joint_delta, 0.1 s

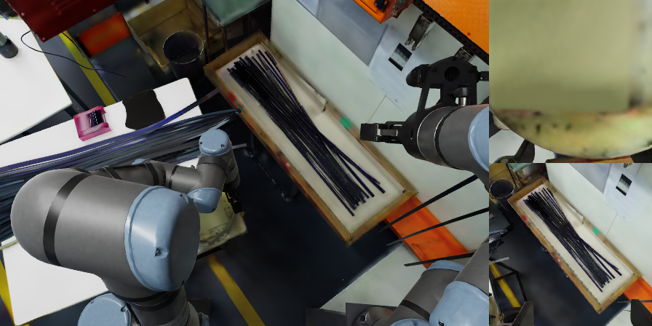R joints -41 -53 -111 -86 70 44, 369 -227 512, 47 3 -88, 3 -100 -2, 88. L joints -97 -112 -132 -35 84 -123, 358 97 26, -17 -9 -98, 89 42 -20, 87. Camera 77 -1 1072, 36 6 -93, 8 -100 -4

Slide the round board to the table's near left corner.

L525515473509505525501
